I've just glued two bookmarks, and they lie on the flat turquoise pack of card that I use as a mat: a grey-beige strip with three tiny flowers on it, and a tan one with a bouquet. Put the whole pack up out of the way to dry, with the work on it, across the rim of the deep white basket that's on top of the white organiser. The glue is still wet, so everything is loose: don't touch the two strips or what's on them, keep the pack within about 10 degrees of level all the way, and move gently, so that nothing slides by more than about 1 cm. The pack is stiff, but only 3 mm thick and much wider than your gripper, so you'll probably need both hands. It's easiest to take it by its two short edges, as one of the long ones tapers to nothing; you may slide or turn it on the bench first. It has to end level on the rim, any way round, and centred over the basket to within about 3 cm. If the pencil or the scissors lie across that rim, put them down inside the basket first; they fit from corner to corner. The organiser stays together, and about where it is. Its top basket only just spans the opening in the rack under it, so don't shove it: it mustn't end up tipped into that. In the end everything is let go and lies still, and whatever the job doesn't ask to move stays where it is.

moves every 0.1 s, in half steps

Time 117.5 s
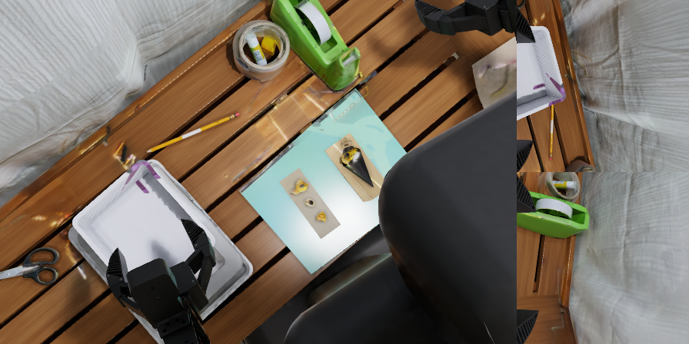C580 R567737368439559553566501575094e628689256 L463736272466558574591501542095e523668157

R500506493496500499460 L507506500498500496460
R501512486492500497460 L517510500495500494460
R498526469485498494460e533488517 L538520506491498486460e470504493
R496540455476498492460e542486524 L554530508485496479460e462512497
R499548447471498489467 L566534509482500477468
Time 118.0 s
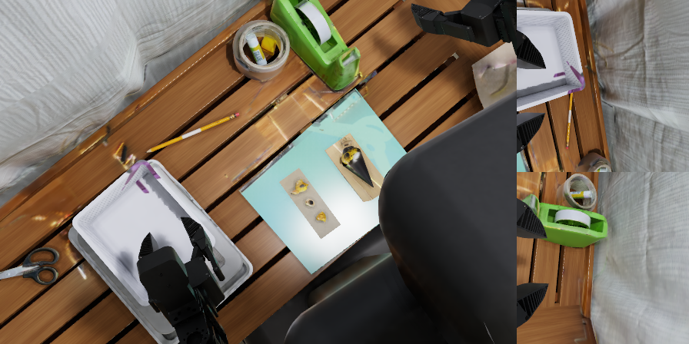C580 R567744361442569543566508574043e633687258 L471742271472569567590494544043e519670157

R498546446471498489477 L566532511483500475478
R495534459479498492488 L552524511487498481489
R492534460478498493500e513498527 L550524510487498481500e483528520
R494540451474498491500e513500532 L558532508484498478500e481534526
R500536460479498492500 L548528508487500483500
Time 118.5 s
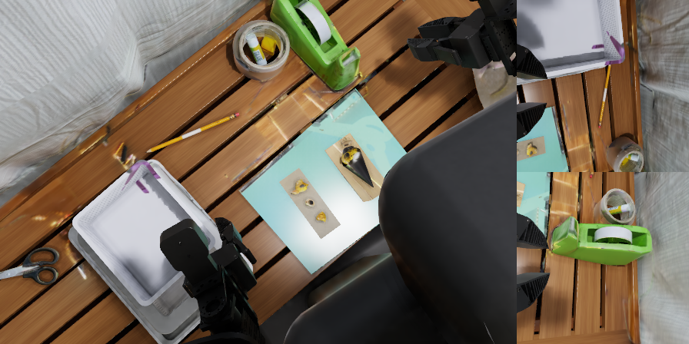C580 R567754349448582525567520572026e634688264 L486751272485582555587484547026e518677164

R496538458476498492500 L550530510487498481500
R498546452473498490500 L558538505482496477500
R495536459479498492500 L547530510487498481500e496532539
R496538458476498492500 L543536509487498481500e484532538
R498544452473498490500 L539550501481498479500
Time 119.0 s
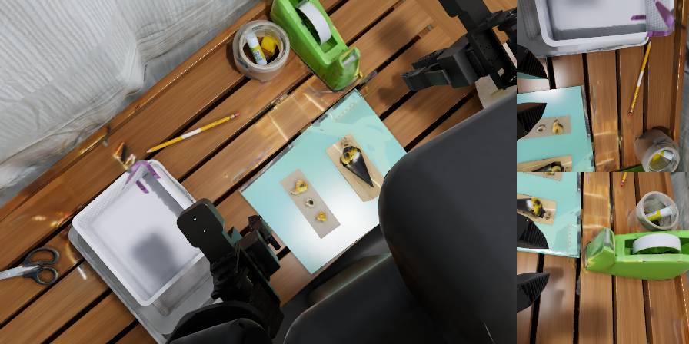C580 R567765337455589505568530567026e631690270 L499761273501591542582475552026e520685174

R497536460479500492500 L531540505486498482500
R496536458478500493500 L524544508486496482500
R499540454474500491500e490506534 L526554502484496478500e483530547
R498538459476498492500e491506536 L522550504487498481500e473526540
R502520484489498494500 L504532498492500491500
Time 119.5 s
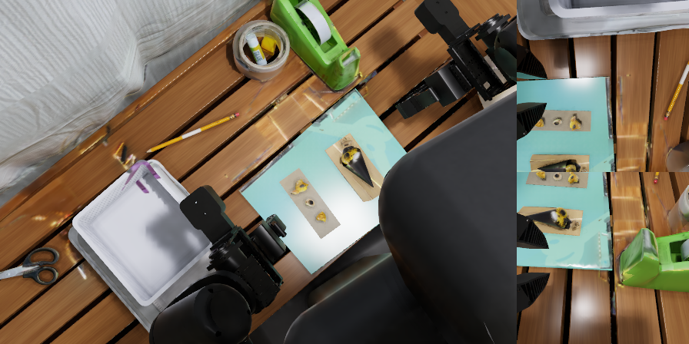C580 R566774326461591487570538560026e628692277 L506772273516594531576469557026e519692186

R500516483491500496500 L508524503493498492500
R500520480489500494500 L510526503492498491500
R498520479488500496500 L512526501492500491500e472512514
R497514483491500498500 L506520502495500494500e468508506
R499512487492500497500 L504518501496500495500
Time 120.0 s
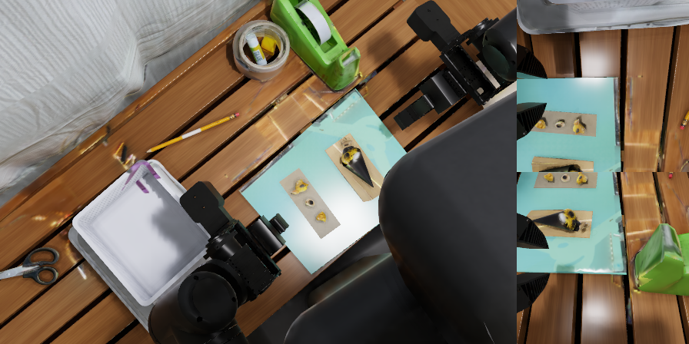C580 R566778322464591479571541557026e626693279 L508778273522594525573467560026e515694190

R501510488492498497500e506496522 L507514500496500495500
R506506499 L504508501
R502508494 L503508502498498496500e468502493
R502508491497500498500 L504510501496498495500e459504492
R501510488495500496500 L504516495495502496500
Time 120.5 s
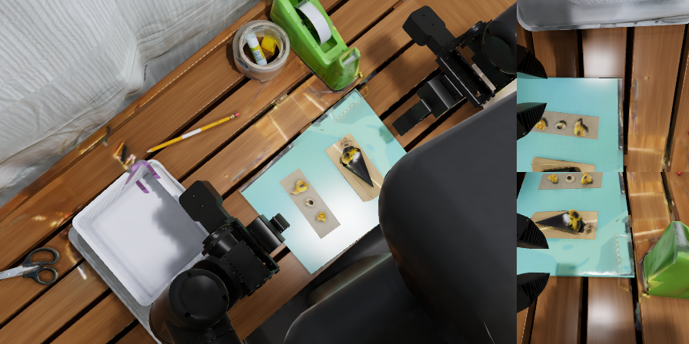C580 R566780320466591475571542556026e627693282 L510781273525594523571466562026e510695190

R502508494495500496500 L506510502
R501504498 L503504502
R503502502 Le485500497
Le485500497
hold
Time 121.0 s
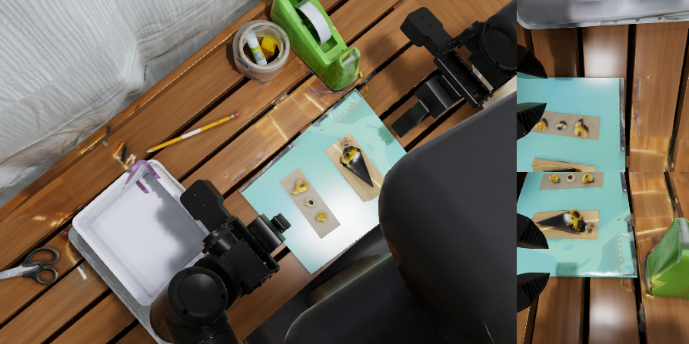C580 R566780319467591474572542555026e626693284 L510781273526594522571466562026e507695190

hold
hold
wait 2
R498510499 L502510501
R498520496 L503522502
R496536495 L506538502
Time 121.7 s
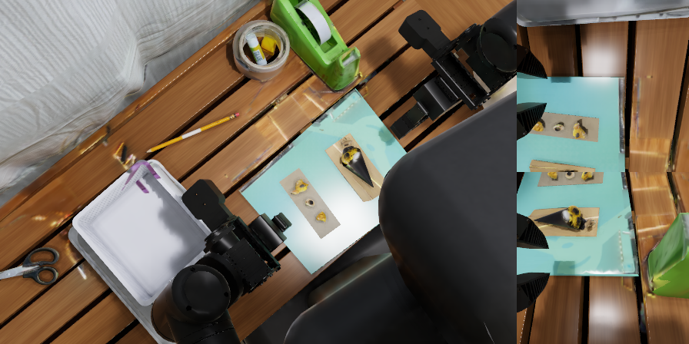C580 R566783319467591474572542555026e626693285 L511785274526594523571466562026e506696190

R495542494 L506542502e457502501
R495536494 L506538502e453500500
R496522495e508496513 L504526498
R495518496e509494514 L507520500
R502520501 L503520500
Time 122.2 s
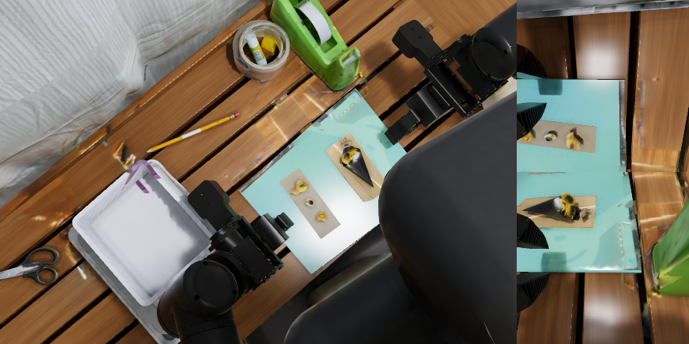C580 R565791318467591474572542555026e626692287 L512792275526594523571466561026e500696191

R497516498 L503516500e475500504
R498514499 L502514501e470500503
R500512500 L500516497
R500510500 L503512500
R499508502 L498510499
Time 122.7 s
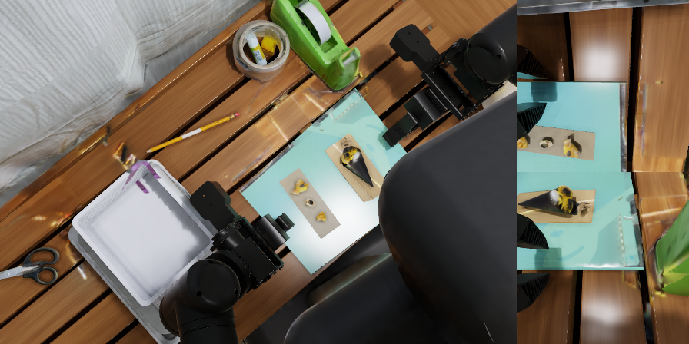C580 R565794318467591474572542555026e626692288 L512795275526594522571466561026e496696192

R499508502e507494510 L498508499
R500506500e509494512 L498506499e482498501
R504506501 L500506500e477498501
R498506499 L498506499
R497506500 L501506498
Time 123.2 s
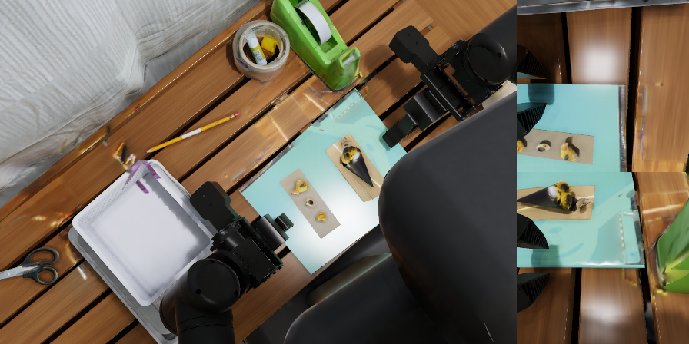C580 R565795318467591474572542555026e626692290 L512797275526594522571466561026e493696192

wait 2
L500502497
L500502497
L500504497
L500504497
L500502497
L500504497
L500504497
L500504497
L500504497
L500502497
L500504497
R500502500 L500500497
R500500500 L501498498
L506498502
L512498507
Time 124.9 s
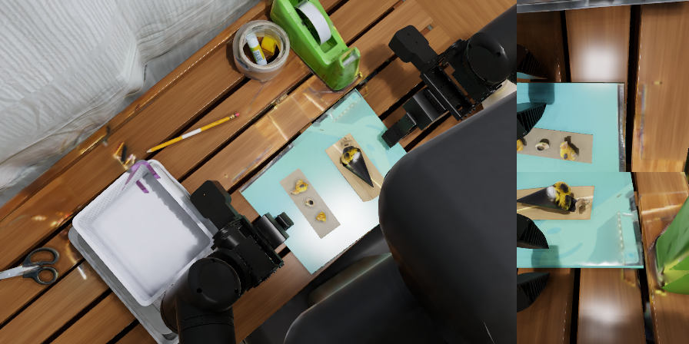C580 R564795318467591474572542555026e626692290 L512796275526594522571466561026e493696192

L511498506
L510500507e489500504
L510500507e487500508
Re511494508 L506502505
Re511494508 L506504502
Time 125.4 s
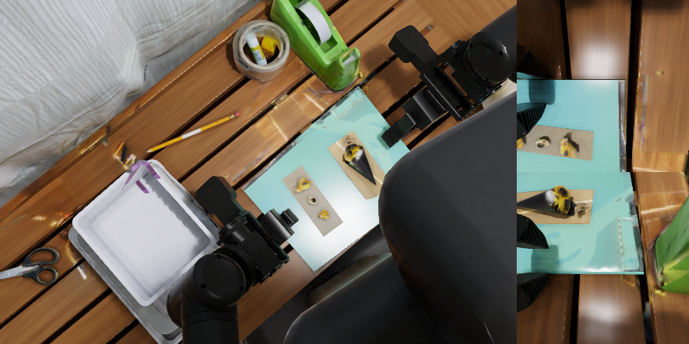C580 R564795318467591474572542555026e627691291 L514797277526594522571466561026e493696193

L503502502
hold
hold
hold
hold
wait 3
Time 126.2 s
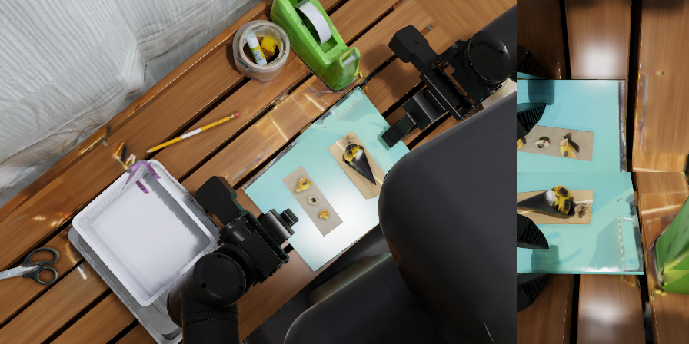C580 R564795318467591474572542555026e627691291 L514797277526594522571466561026e492696194

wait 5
L504500501
R498500499 L505500504
R495498496499504502500 L508498506500502497500
R492498494499506502500 L512496507500506497500
R490494493500506500500 L512494507501508498500
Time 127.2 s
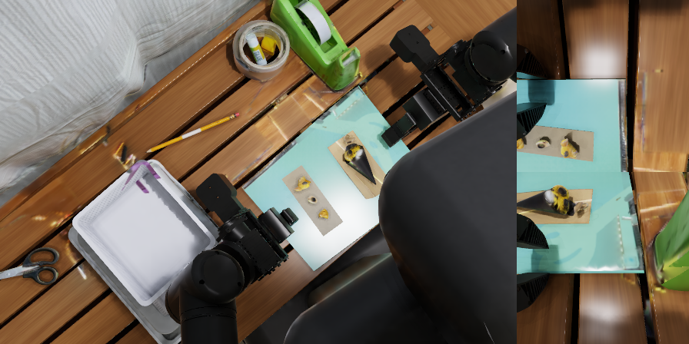C580 R564795318467591475574541554026e627691291 L514797277526594521573467560027e492696194

R489490492499506502500 L516490509501508498500e484500508
R486486489494504501500e499500504 L517486507506506502500e488496493
R482484491491502498500e491500518 L516484509514502505500
R485486494490498497500 L522484504514500505500
R485486494490496500500 L522486501510498503500
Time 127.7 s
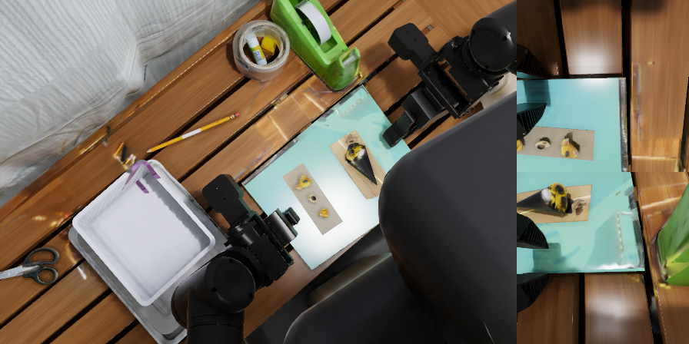C580 R565794317471591472576540551026e626692293 L514795278520594526576468557027e491695191

R483486493493488502500 L519488504507486500500
R484486491495482504500 L516488505505478496500
R486490492498488503500 L519490504502486494500
R486494489496496505500e502494514 L514492508501494496500
R487496488e503496510 L512492511
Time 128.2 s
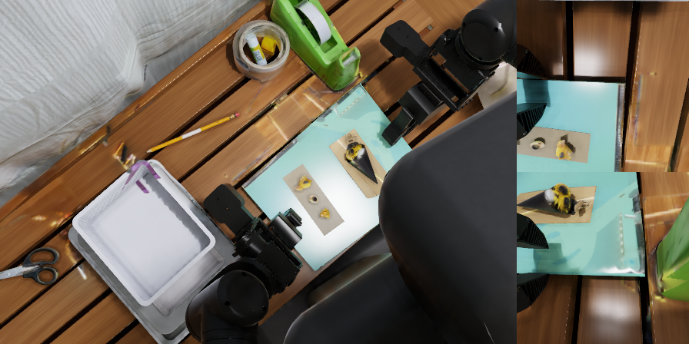C580 R564792318473591468572541556026e625690298 L514794277516594529570468564027e495694188

R488496489 L514492511
R487494488 L514492508
R486494489 L514492508
R486494489 L513492509
R486494489 L513492509
R487494488 L511492508
R488494489 L511494508
R488494489 L511494508
R488494489 L511494508
R487494488 L511494508
R487494488 L511494508
R484488488 L510486507
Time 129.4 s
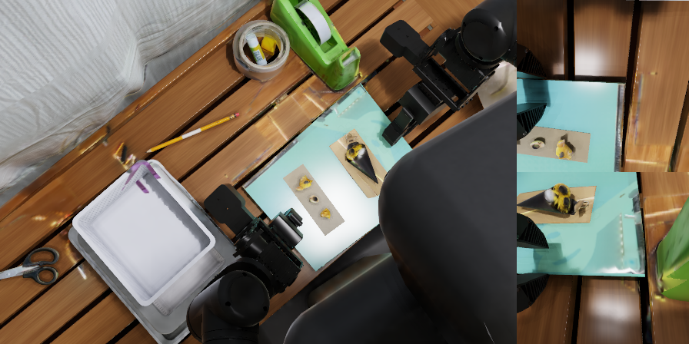C580 R565792318474591468572540557027e625690298 L515794277516594529570468564027e495694187

R482482487 L507480508
R476464482 L500464503
R473450480 L497450498
R464432478e503502485 L491432496
R461420476e503502490 L489420494
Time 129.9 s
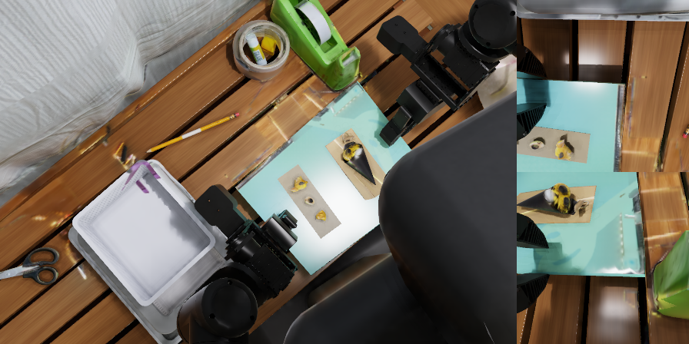C580 R561781316474591468572540556027e626691296 L511783275516594529570469565028e493692182

R461414476 L486412495505502496500
R459414475 L483410493505502496500
R449424472496498505500 L474418491
R443432470e503492520 L468428489
R431448469496498505500e504488535 L457444488502498497500
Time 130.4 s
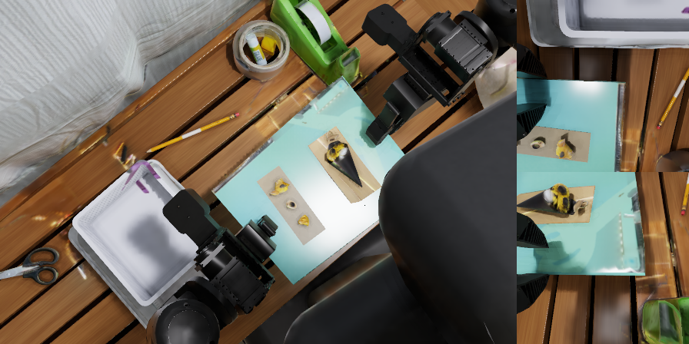C580 R551763312474591469573540556028e626690297 L502765271516594529569468564028e486686175

R431458469496496505500 L455456487
R444470471496496505500 L470470490
R439478475496496505500 L466480492
R426482473496496505500e469500532 L455482487502500497500
R424482471496496505500e469498532 L451486489
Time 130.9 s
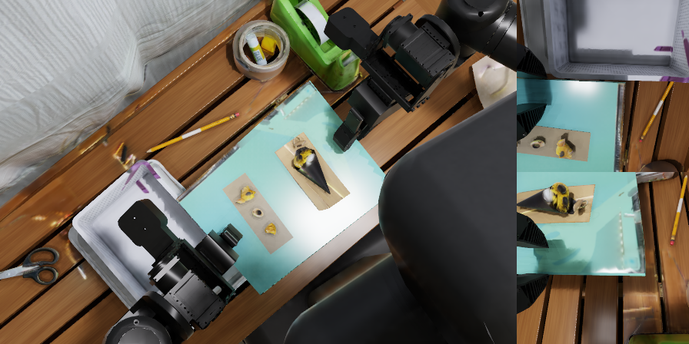C580 R537758308475591468572540557028e621690304 L488759267515594530569468565028e478681171

R428486469496494505500 L455492487504498495500
R421492469496496505500 L449494485504498495500
R414492469496496505500 L443496483
R445492477496496505500 L472496494
R445492477496496505500e463500513 L472496494502498497500
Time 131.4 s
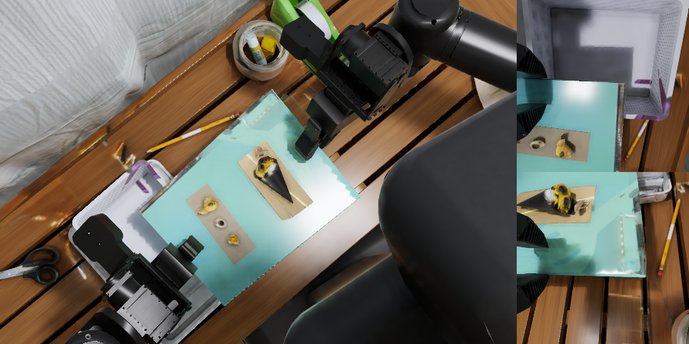C580 R523758305475591468570540559028e609692306 L474759263515594530568468566028e472676169

R431496476496496505500e449500515 L459494492504498495500
R413492470496496505500 L441496486
R442490475496498505500 L469496492
R443490476496496505500 L470496493501498496500
R432494475498496503500e445494514 L460496490502498494500
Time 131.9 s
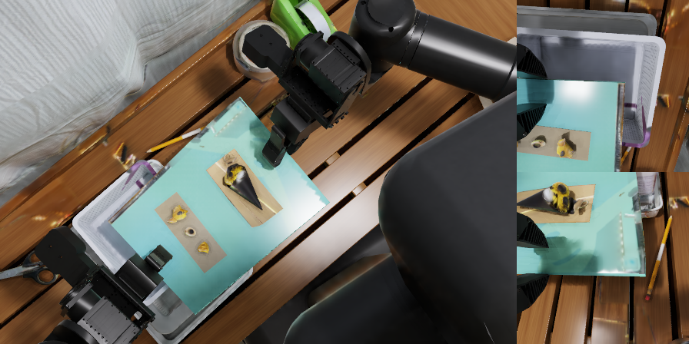C580 R509759302476591467569540560028e598692308 L461760259515594530566468568028e466672168

R414490469496496505500e433490517 L439494488
R443490476496496505500 L468494496
R442490477496496505500 L467496498504498498500
R429494475495498504500 L456496492
R414488469496496505500 L439496488
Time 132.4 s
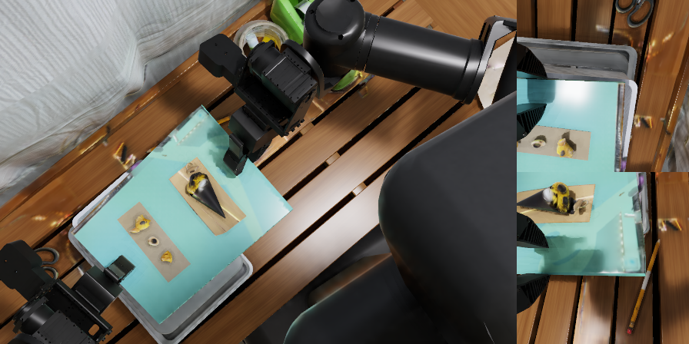C580 R494759299476591467568540561028e584689311 L447760255514594531565468569028e461668169

R445488477496498505500e459480519 L468494496
R445490477496498505500e459476522 L470498497502498497500
R441498476498496503500 L465500497504498495500
R439492475496496505500 L464500496
R451498479495498504500 L476502499
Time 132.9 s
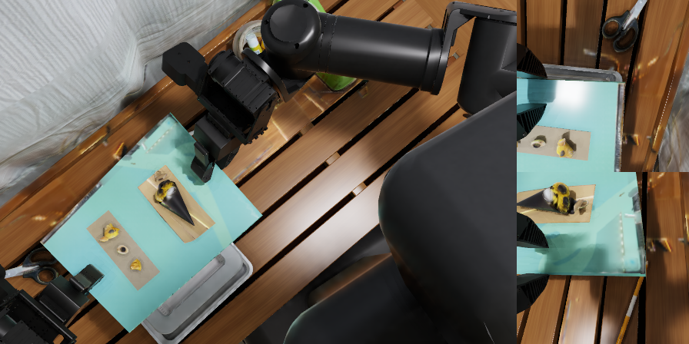C580 R482760296476591466567540562028e572685314 L436761252513594531564468570028e457665170

R458502479 L482506501
R469498482e473480513 L493506502
R481502486e486482519 L505510506
R488506489 L513514509
R489502487 L513510509
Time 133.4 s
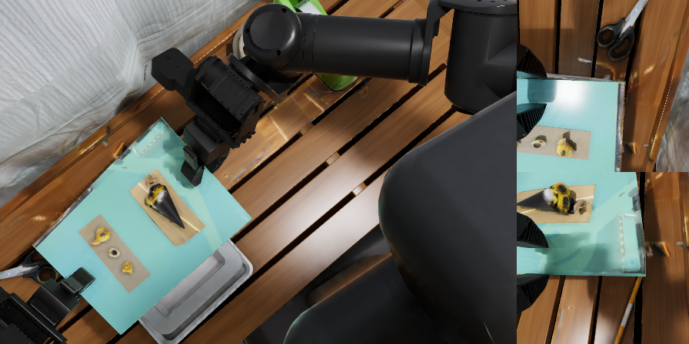C580 R479764295477591466567540562028e567681316 L433764251514594531564468570028e455666172

R488500486 L510506510
R485500487 L510508510
R493498490e496490512 L508506506
R498496493e501488518 L503502502
R501496498500496503518 L501500498502500497519
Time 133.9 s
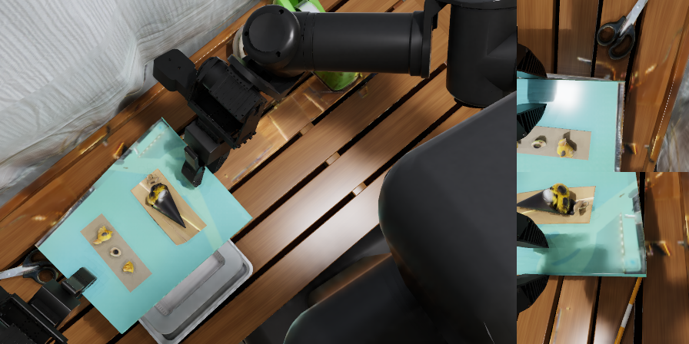C580 R479765295476590465567542562029e567680317 L433766251515594532564466569030e455666173

R502496501500496503518 L496500495501500498519
R502496504499498502514 L493502492500500500514
R504500508500500500506 L492502494499500502505
R501500506 L494502495
R501500506 L494502495
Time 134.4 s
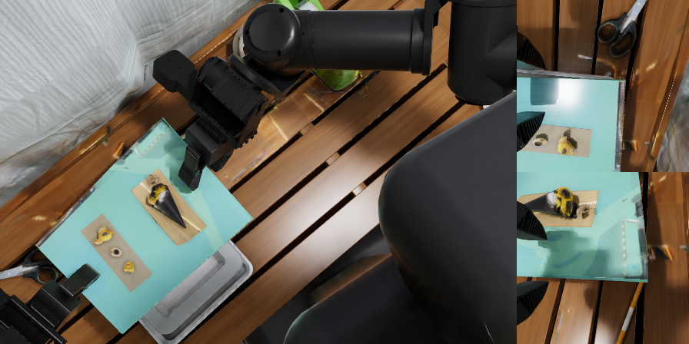C580 R479764294476590464565543562045e567679318 L433766251516593533563464569046e455666172

R501500506 L494502495
R501500506 L494502495
R499500504 L495500496
hold
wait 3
R502496501 L497496498
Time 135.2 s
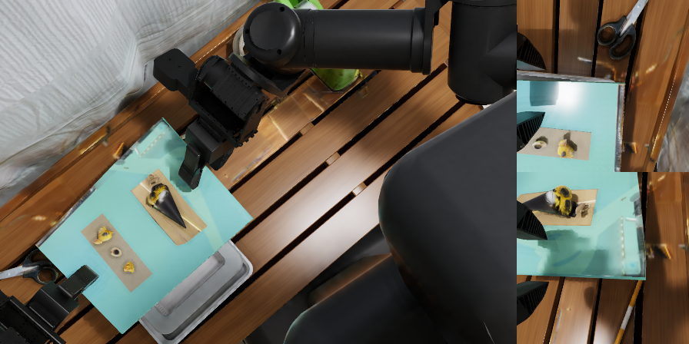C580 R479764295475590464566543562045e568679318 L432766250515593533564465569046e455665172

R505490504 L495490496
R510478507 L493478492
R514470511 L491468488
R517458515 L484456481
R520452517 L481450479
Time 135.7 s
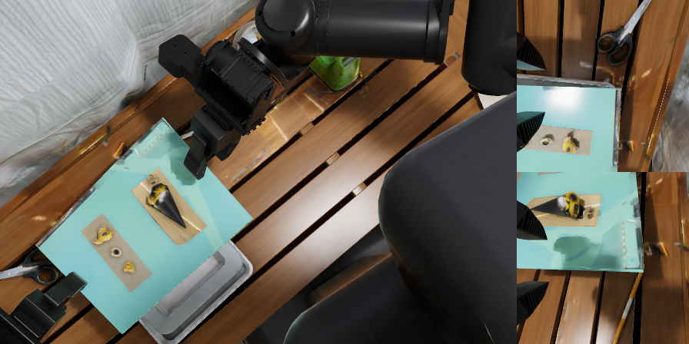C580 R482757299476590464566542562045e572679322 L429758247515593533564465569046e454661170

R519456514e533490529 L483454480
R516462512e529488529 L487462483
R513476509 L493474490
R508484503 L495482494
R503494500 L500492497
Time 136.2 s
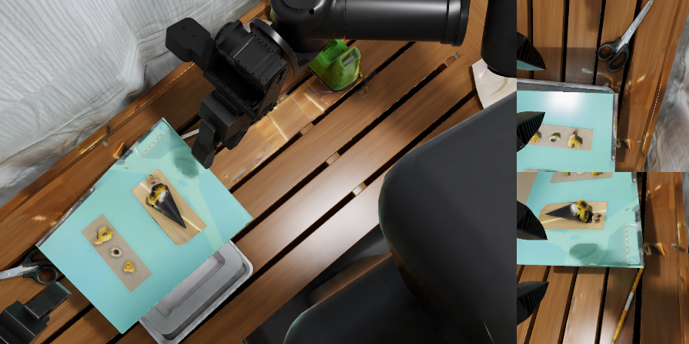C580 R485750301476590464565543562045e577678326 L426751244515593532564466569046e453657167

hold
L504498501
L504498501
L504500501
L503500502
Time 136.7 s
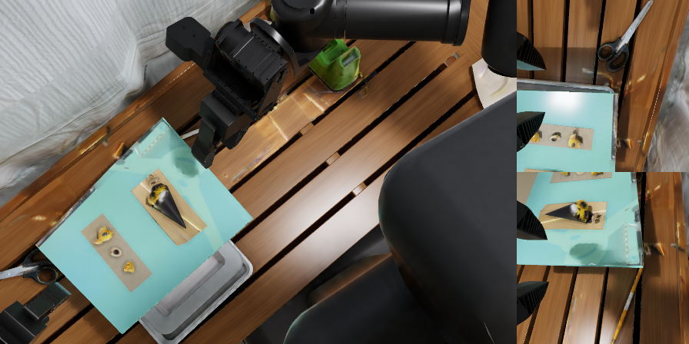C580 R485749301475590464566543562045e578678326 L426751244515593533564466569046e453657167

hold
hold
hold
hold
hold
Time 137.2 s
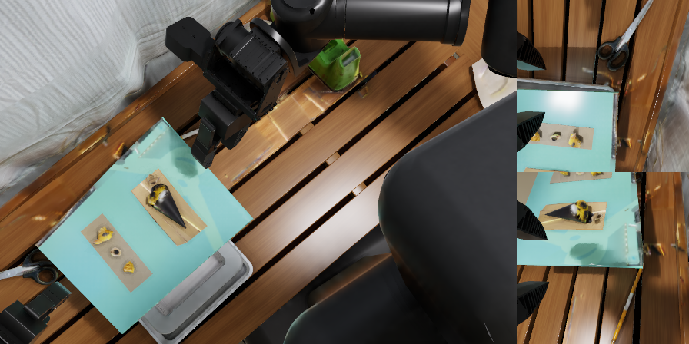C580 R485749301475590464566543562045e578678326 L426751244515593533564466569046e453657167

hold
hold
hold
hold
hold
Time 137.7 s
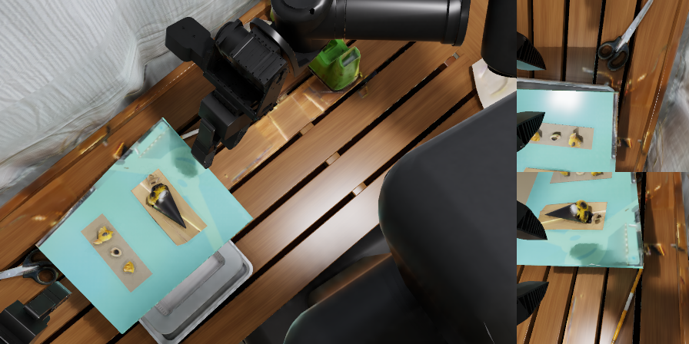C580 R485749301475590464566543562045e578678326 L426751244515593533564465569046e453657167

done
